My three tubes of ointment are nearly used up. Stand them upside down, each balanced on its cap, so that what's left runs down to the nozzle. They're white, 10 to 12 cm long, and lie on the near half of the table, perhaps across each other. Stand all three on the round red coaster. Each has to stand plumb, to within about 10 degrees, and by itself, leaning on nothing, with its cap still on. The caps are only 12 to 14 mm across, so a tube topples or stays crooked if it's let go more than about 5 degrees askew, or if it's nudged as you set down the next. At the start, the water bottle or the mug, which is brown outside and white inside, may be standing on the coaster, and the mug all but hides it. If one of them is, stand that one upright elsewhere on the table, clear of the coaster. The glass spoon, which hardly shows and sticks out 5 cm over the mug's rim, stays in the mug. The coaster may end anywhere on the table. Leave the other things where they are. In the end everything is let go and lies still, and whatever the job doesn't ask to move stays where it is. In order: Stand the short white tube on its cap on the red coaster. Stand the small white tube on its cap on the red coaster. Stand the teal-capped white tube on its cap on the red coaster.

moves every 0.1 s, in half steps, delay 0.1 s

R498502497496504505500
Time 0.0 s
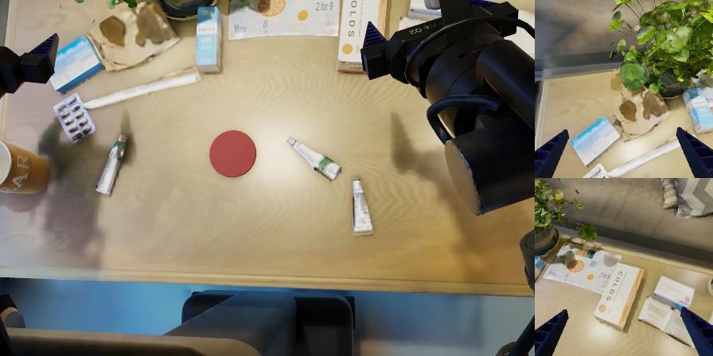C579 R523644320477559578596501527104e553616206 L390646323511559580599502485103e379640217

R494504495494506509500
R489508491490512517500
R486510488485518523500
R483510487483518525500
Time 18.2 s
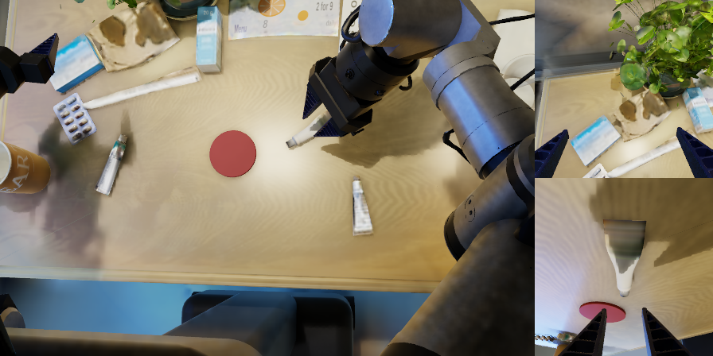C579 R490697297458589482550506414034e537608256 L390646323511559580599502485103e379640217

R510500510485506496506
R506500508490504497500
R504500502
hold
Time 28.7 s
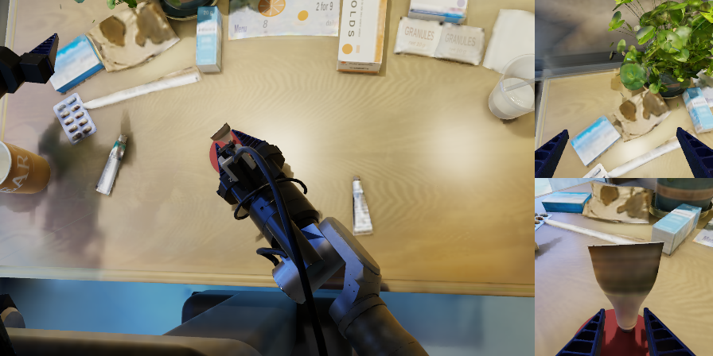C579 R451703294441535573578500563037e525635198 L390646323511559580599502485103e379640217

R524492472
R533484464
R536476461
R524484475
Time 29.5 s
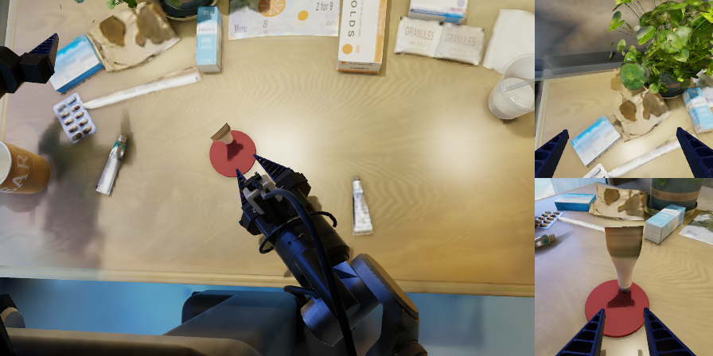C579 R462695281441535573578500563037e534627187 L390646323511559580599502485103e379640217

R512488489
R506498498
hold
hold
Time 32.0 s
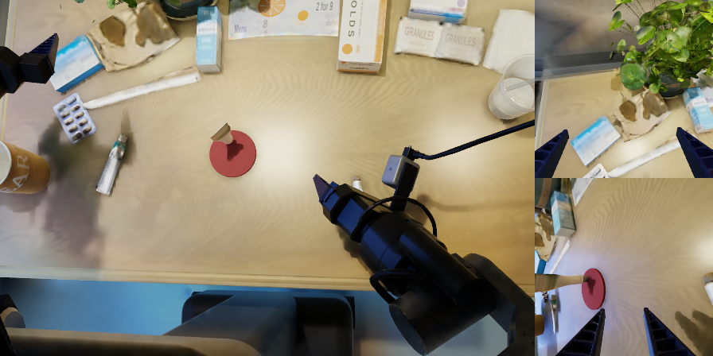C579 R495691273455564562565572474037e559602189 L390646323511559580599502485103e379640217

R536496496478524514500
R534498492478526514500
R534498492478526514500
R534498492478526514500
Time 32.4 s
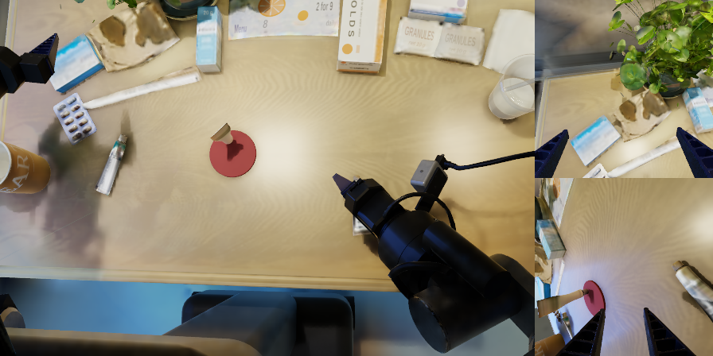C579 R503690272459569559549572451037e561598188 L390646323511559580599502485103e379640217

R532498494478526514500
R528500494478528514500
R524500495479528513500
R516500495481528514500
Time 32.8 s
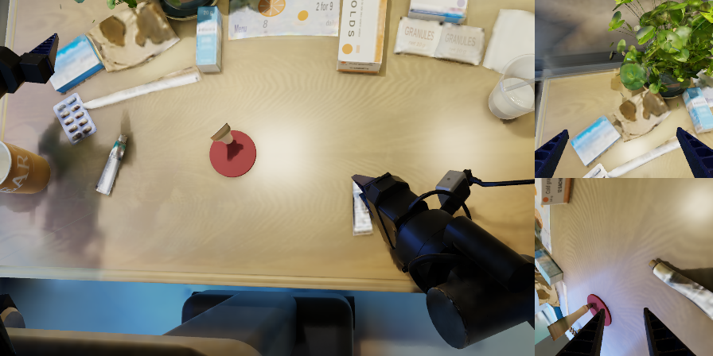C579 R509690271463575555530566431037e561595187 L390646323511559580599502485103e379640217

R514500495481530514500
R510502493481530511500e474526467
R505502494481530511500
R502502496481530511500
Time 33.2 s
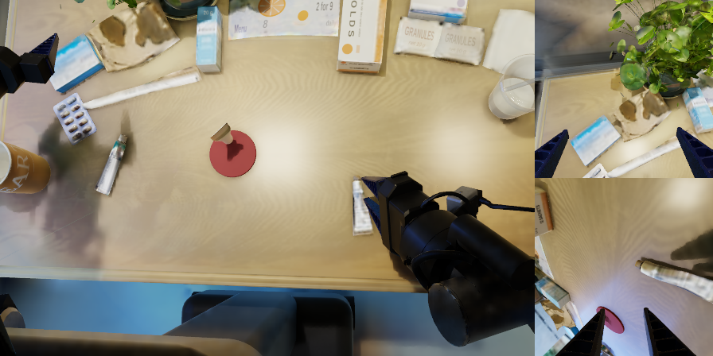C579 R511691269467579552507556418037e557599182 L390646323511559580599502485103e379640217

R500502497483530510500
R498502497484532512500
R496502495484532512500
R498502494483532510500
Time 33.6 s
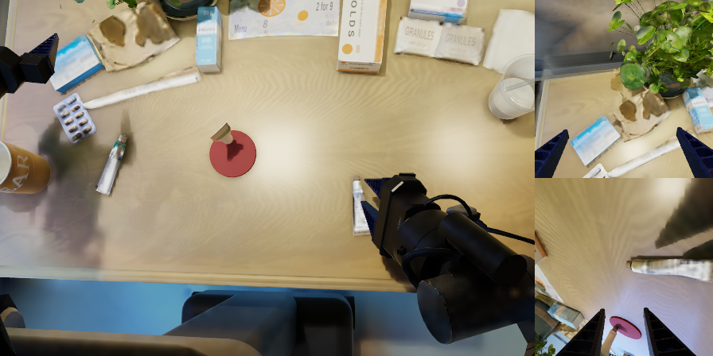C579 R511692268472583548483545412037e551605177 L390646323511559580599502485103e379640217

R498502494484532509500
R498502497484532509500
R496504495484532509500
R497502500487532509500
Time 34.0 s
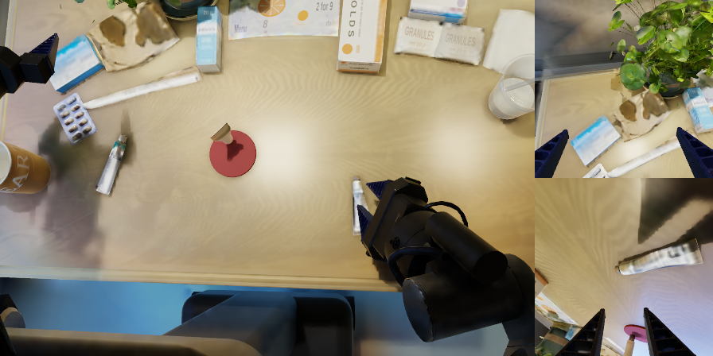C579 R511693266477587543459531414037e544611174 L390646323511559580599502485103e379640217

R498502497487534509500
R499502498488534507500e454534491
R496502498488534507500e452534493
R497500500489534508500
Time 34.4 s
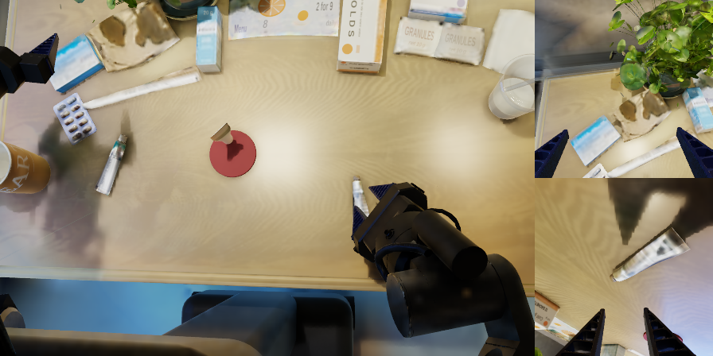C579 R511694265483591538434518427037e535617172 L390646323511559580599502485103e379640217

R499500498489534508500
R498502497489534505500
R498502497489534505500
R495502496489536505500
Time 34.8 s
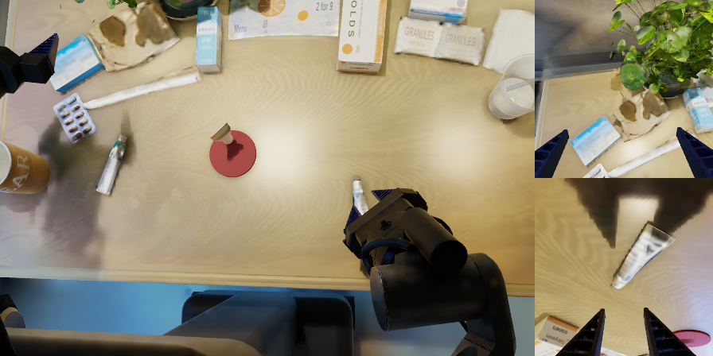C579 R511695264488593534419510443037e528622172 L390646323511559580599502485103e379640217

R496502498491536504500
R493502498492534506500
R495502496491536504500
R496502498491536504500
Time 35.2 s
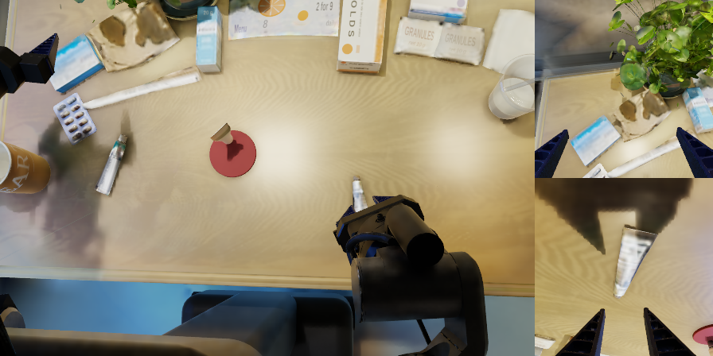C579 R511695263493595530406504466037e519626172 L390646323511559580599502485103e379640217

R493502498492536506500e494510512
R496502498495528504500e516502508
R496502498496516501500
R497500500497508500500
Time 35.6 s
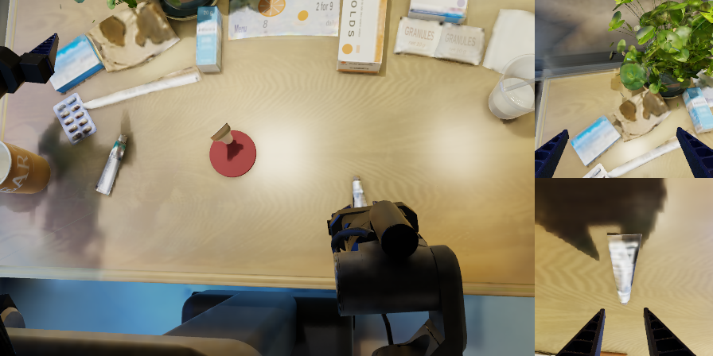C579 R510696262497597526401500489037e516628174 L390646323511559580599502485103e379640217

hold
Re510498500
Re510498500
hold
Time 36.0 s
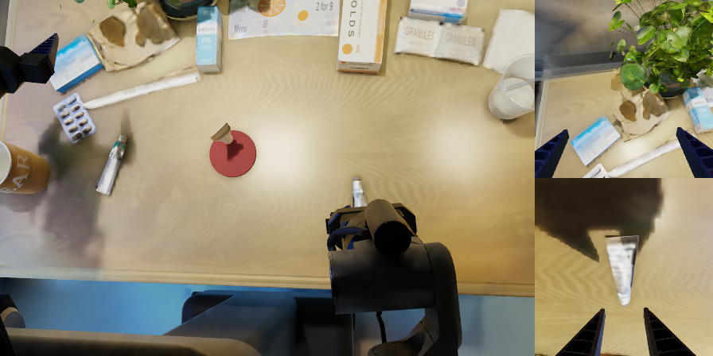C579 R510696262498597525400500491037e516629174 L390646323511559580599502485103e379640217

hold
hold
R499510506503500500500
R500520510506500501500
R503538510507500500500e519492496
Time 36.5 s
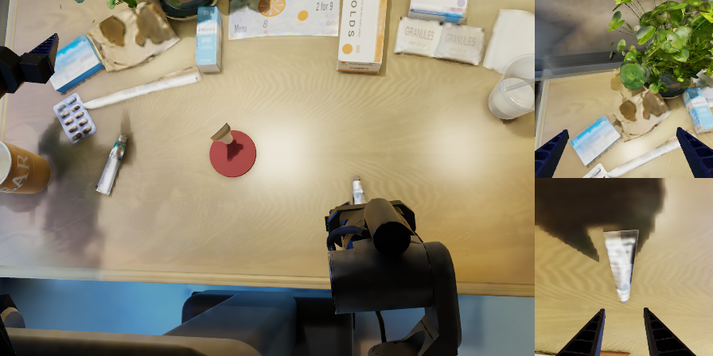C579 R510697264498596527400500491037e517628174 L390646323511559580599502485103e379640217

R501542512508502501500e522492496
R502540506506500501500
R501524502
R503520500
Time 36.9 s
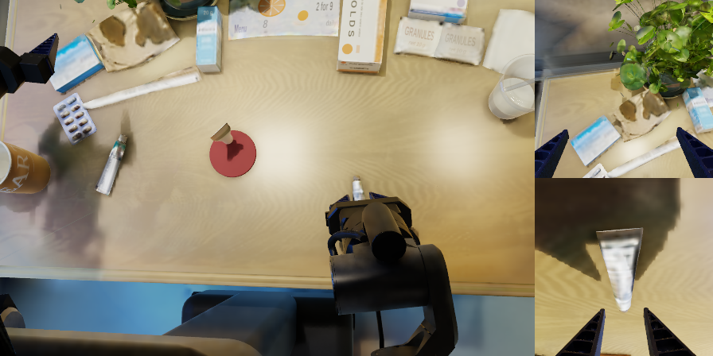C579 R510704267497594533400500491037e519628174 L390646323511559580599502485103e379640217

R501520504e517500510
R501520504e519498509
R502518503
R502516503
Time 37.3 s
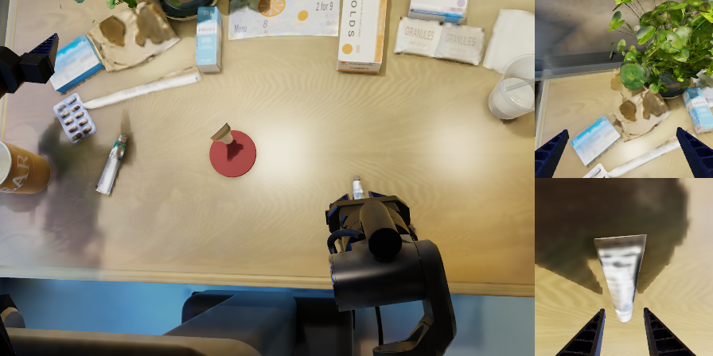C579 R510707268497594533400500491037e521628176 L390646323511559580599502485103e379640217

R501512502
R501512502
R500514503e514498505
R500510500e515496504
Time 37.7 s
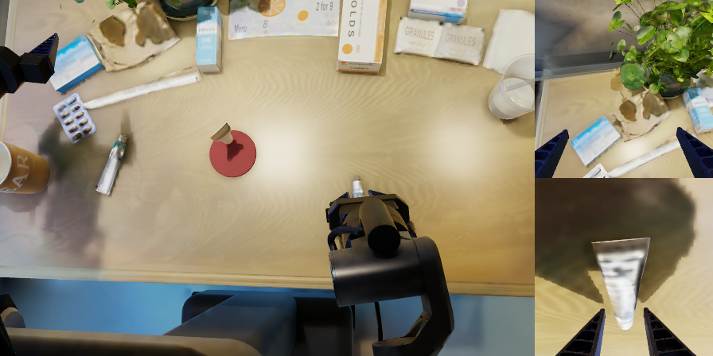C579 R509710269497594533400500491037e521628177 L390646323511559580599502485103e379640217

R503506498502500499495
R503504498502500499495
R502504493497500500492
R502502496497500500492
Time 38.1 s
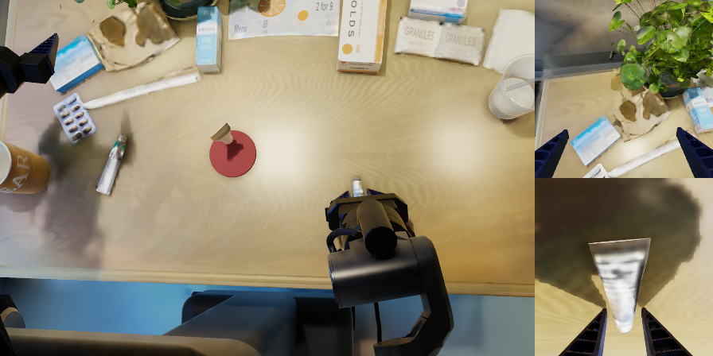C579 R509710269497594534400500491032e523628177 L390646323511559580599502485103e379640217

R503502498500500500492
R502502499500500500492
R502502496499500498492
R502500499500500500492
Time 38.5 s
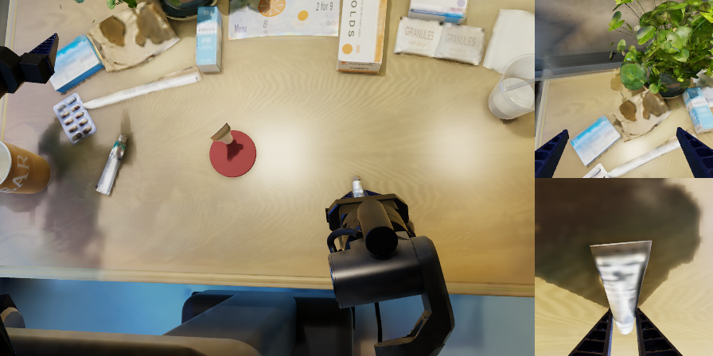C579 R510710269497594534400500491021e523628177 L390646323511559580599502485103e379640217

R500500500500500500492
R500500500500500500495
R500500500500500500495
R500500500500500500506
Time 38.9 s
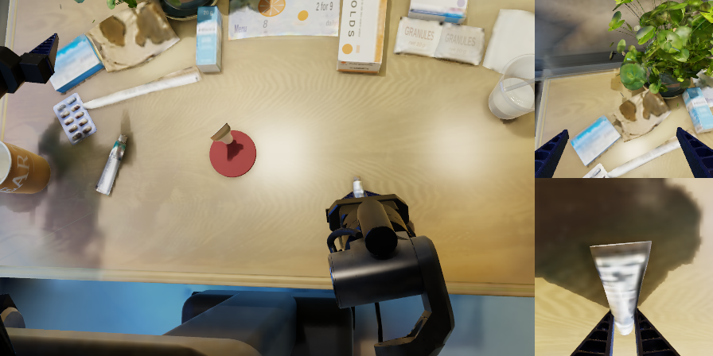C579 R510710269497594533400500491020e523628177 L390646323511559580599502485103e379640217

hold
hold
hold
R500488500
R500478500
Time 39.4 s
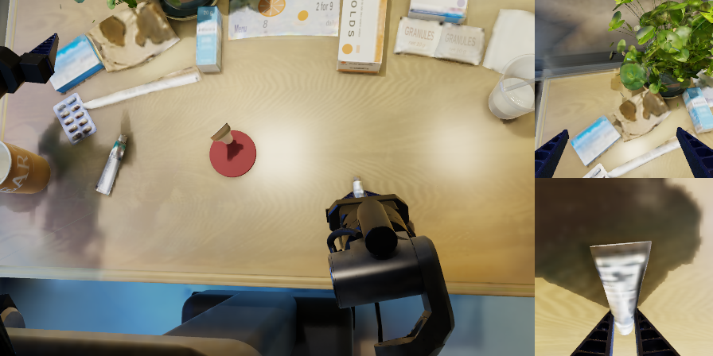C579 R510710268497594533400500491020e523628177 L390646323511559580599502485103e379640217

R500460503502498499500
R498450501502494499500
R492460503504484499500
R490474503506476495500
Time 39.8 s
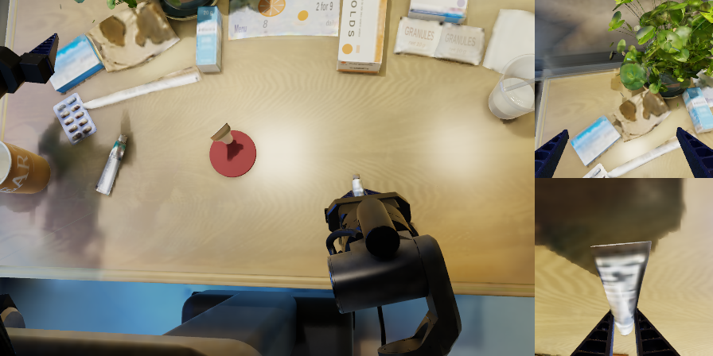C579 R509703269496594534401501487020e525626176 L390646323511559580599502485103e379640217

R488488501508468494500
R484494502508464494500
R486500501507464492500
R483500500510464493500
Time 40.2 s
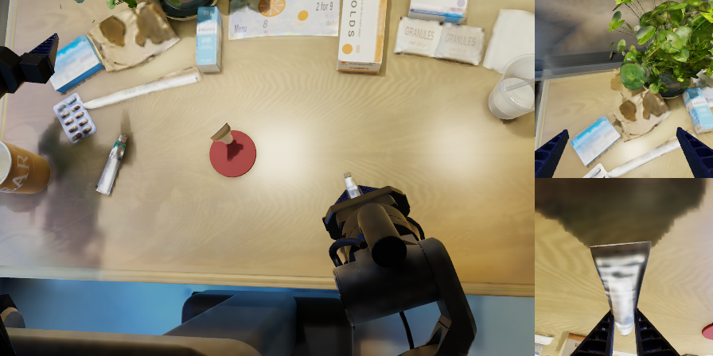C579 R506700269491592538408507461020e533622176 L390646323511559580599502485103e379640217

R484498502511464492500e523484501
R483500497510464493500e521486502
R484500499510466493500
R487502499510466490500
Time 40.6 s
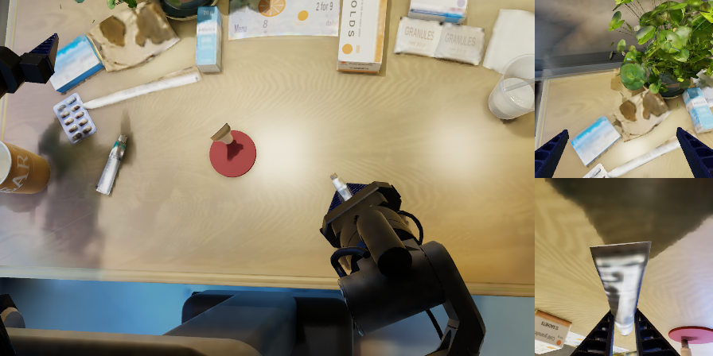C579 R503699270486590542420515442020e538619177 L390646323511559580599502485103e379640217

R483500500511466492500
R482498503513466491500
R484500502513466491500
R484500502513466491500
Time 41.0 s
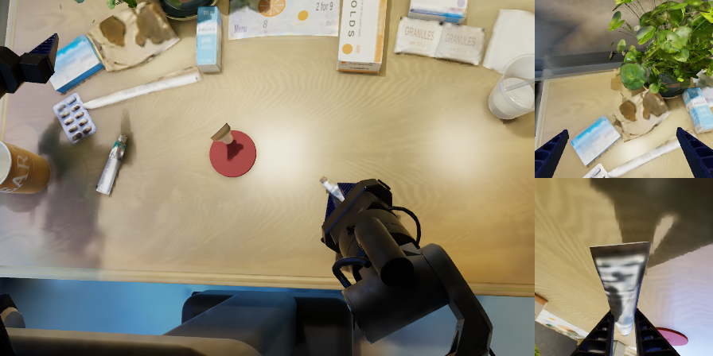C579 R499699270481587546438526426020e544616179 L390646323511559580599502485103e379640217

R486500501513466488500
R484498502516466488500
R482498503515466489500
R484500502513466488500
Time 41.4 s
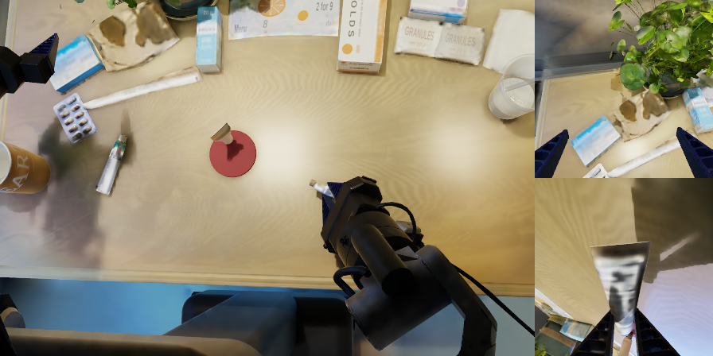C579 R496699270475583550464539416020e549613183 L390646323511559580599502485103e379640217

R485498503516468488500e509496509
R484498502518468487500e505496504
R484500499516470488500
R484500502518468487500
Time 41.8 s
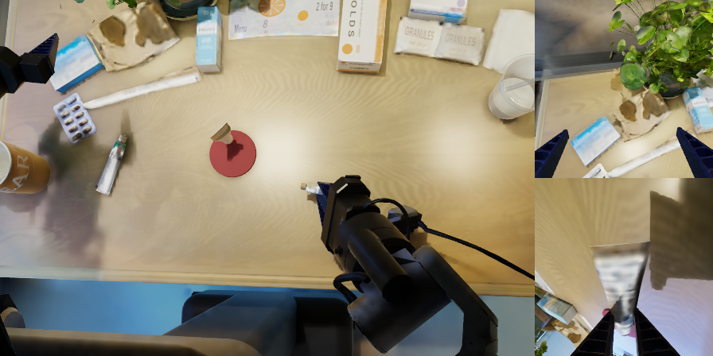C579 R493698270471580553485551415020e551611185 L390646323511559580599502485103e379640217

R485498503518470487500
R484498502518470487500
R484498502519470486500
R484500502519470486500
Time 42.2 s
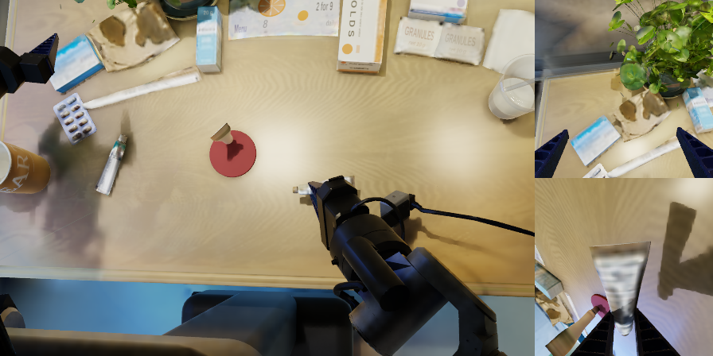C579 R489698271466575556509562422020e553610188 L390646323511559580599502485103e379640217

R483500500519470486500
R486498501521470485500
R484498502521472485500
R484500502520474483500
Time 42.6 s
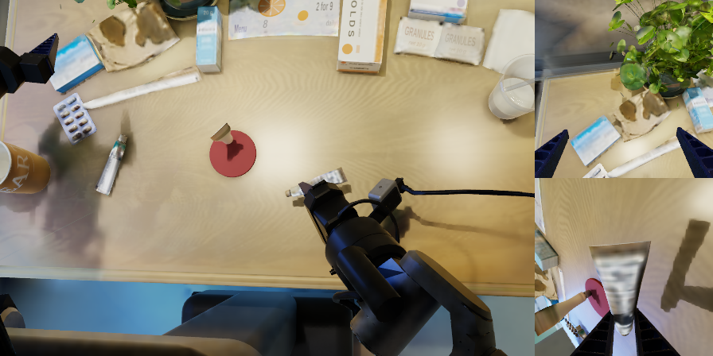C579 R486698271462571560533571437020e554610190 L390646323511559580599502485103e379640217

R484498502521474485500
R481498501521472485500
R484500502521474485500
R482498503521474485500
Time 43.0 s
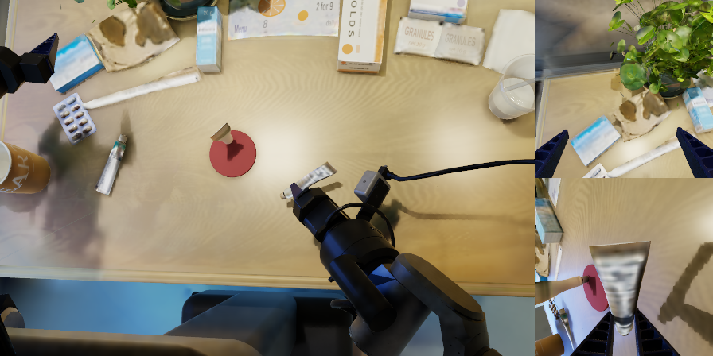C579 R483697271458566562552574457020e554611190 L390646323511559580599502485103e379640217

R481498501523474484500
R481496501524476485500e489512491
R483498500523476484500
R486500501523478484500
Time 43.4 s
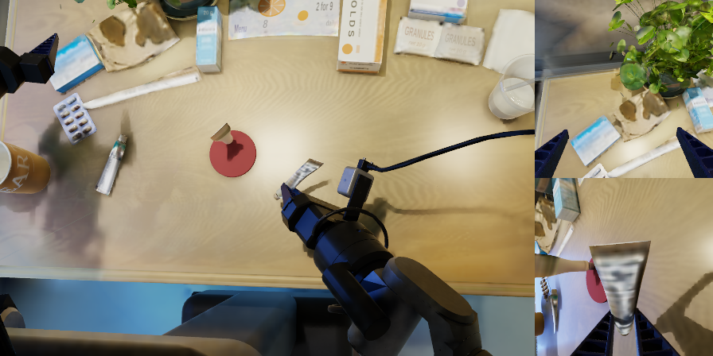C579 R479697272454560565569571484020e552613190 L390646323511559580599502485103e379640217

R482498503525478484500
R483500500524478482500
R486500501524478482500
R483498500524478482500
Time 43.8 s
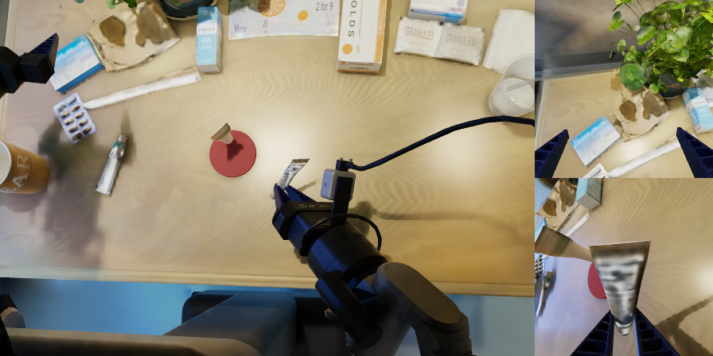C579 R475696272449554568578562509020e549615188 L390646323511559580599502485103e379640217

R486500501524480482500
R484498502524480482500
R486500501526482481500
R486500501526482481500
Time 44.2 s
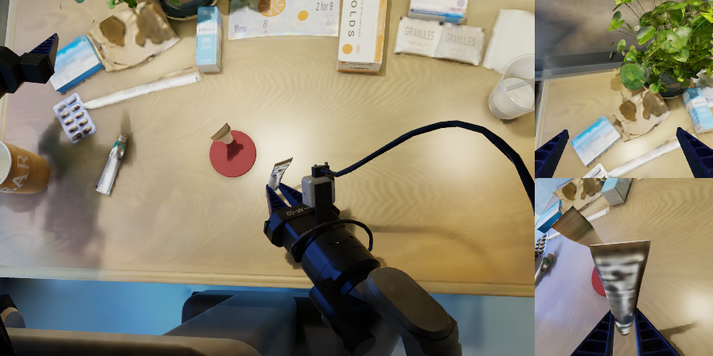C579 R472696273447549569582549529020e546617185 L390646323511559580599502485103e379640217

R486502498526484481500
R486498501526484481500
R486500501526484481500
R488500504525484484500
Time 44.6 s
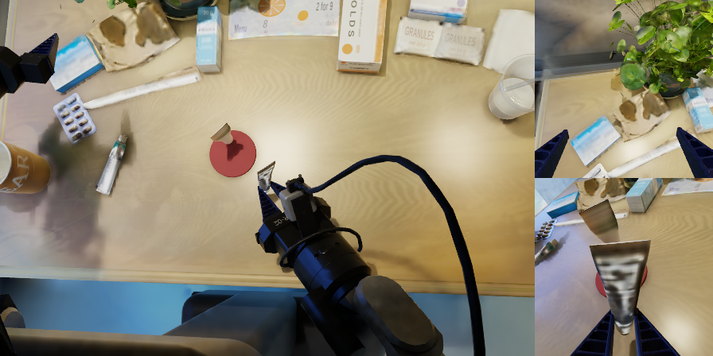C579 R469695273444543571583529548020e539621181 L390646323511559580599502485103e379640217

R493502500515492489500
R496502501515494489500
R490498500521490485500
R493500500516492488500e479506491
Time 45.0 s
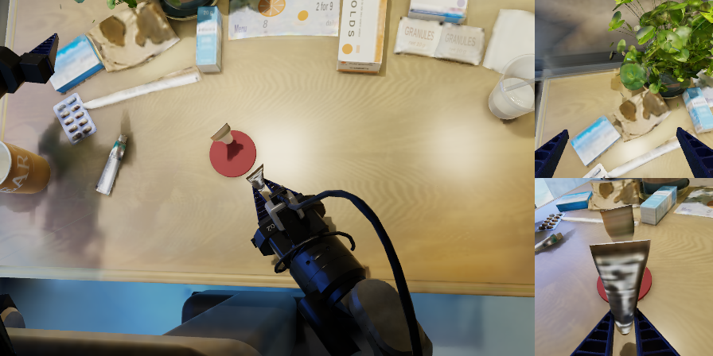C579 R466695273442537572580510559020e532623177 L390646323511559580599502485103e379640217

R494502499513494491500e486506495
R493500500513492491500
R496500501506496495500
hold
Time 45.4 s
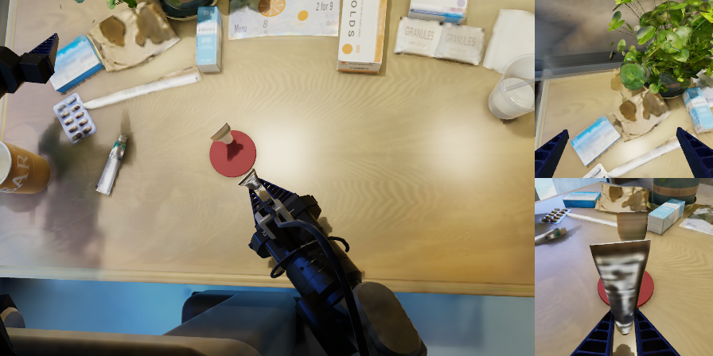C579 R465695273441535573578501563020e529624176 L390646323511559580599502485103e379640217

hold
hold
R496502508
R493504518
R485506538
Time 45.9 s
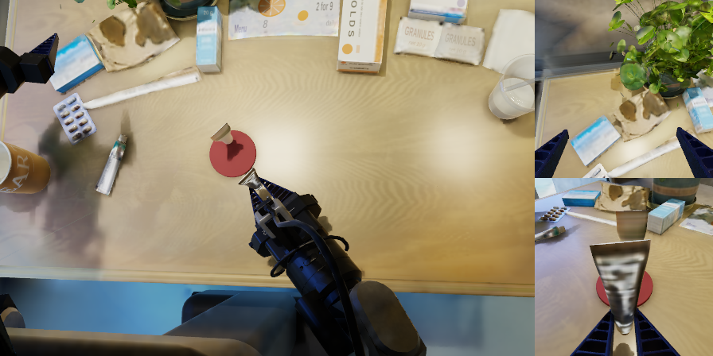C579 R465696274441535573578500563020e529625177 L390646323511559580599502485103e379640217

R480508551
R478508558
R477512556
R480516547
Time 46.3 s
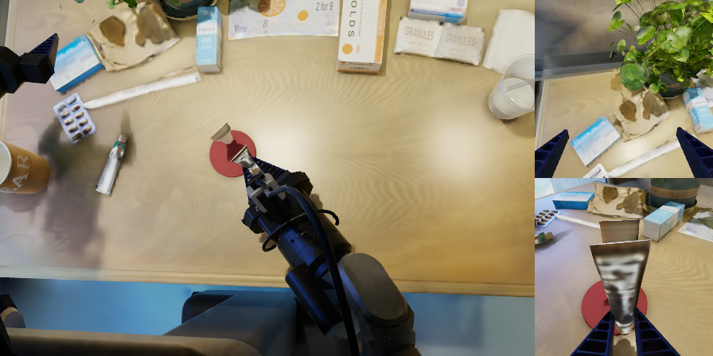C579 R461698286441535573578500563020e529630186 L390646323511559580599502485103e379640217

R482518536
R488518521
R493516510
R498512504
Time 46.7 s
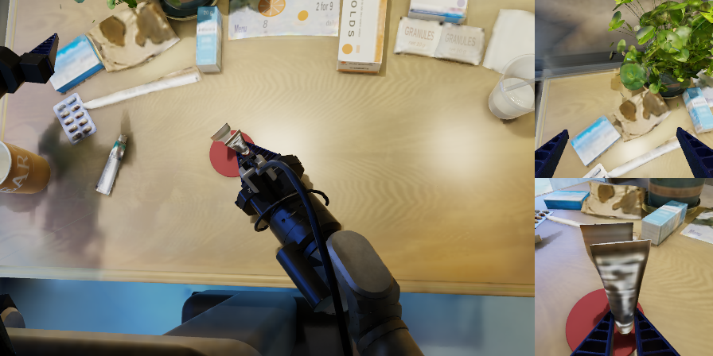C579 R458701290441535573577500563020e526633192 L390646323511559580599502485103e379640217

R500506503
R500506500
R502504499
R502504499500500497516
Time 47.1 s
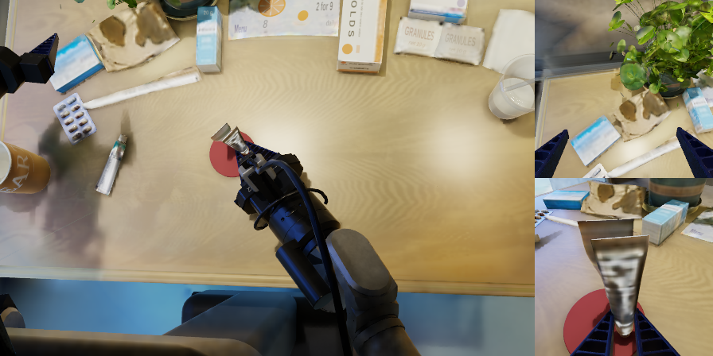C579 R458702291440534573577501563020e525634192 L390646323511559580599502485103e379640217

R502504499500500497516
R502502499500500500510
hold
hold
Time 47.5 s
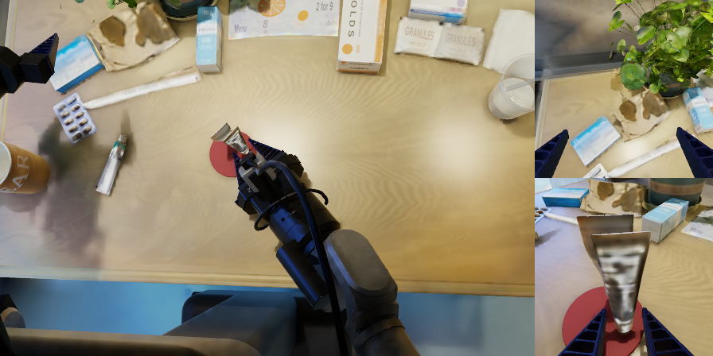C579 R458702291441535573577500563034e525634192 L390646323511559580599502485103e379640217

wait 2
R502498496
R506496491
R516492481
R526490474
